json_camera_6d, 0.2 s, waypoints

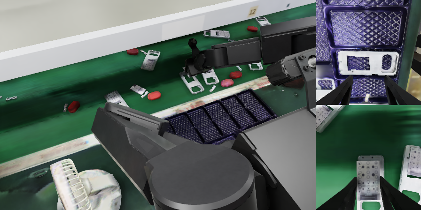R 141 -148 1009, -28 15 95, 91 -27 31, 37. L 201 223 687, 14 59 79, 40 70 -59, 51. Camera 747, 0 -64 -77
{"right": {"position": [0.141, -0.148, 1.009], "rotation": [-0.305, -0.950, 0.065, 0.911, -0.271, 0.309], "gripper": 0.037}, "left": {"position": [0.201, 0.223, 0.687], "rotation": [0.905, -0.402, 0.136, 0.400, 0.700, -0.592], "gripper": 0.051}}

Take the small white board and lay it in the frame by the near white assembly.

{"right": {"position": [0.143, -0.146, 1.018], "rotation": [-0.316, -0.946, 0.070, 0.917, -0.285, 0.279], "gripper": 0.033}, "left": {"position": [0.204, 0.238, 0.690], "rotation": [0.908, -0.395, 0.139, 0.396, 0.704, -0.590], "gripper": 0.052}}
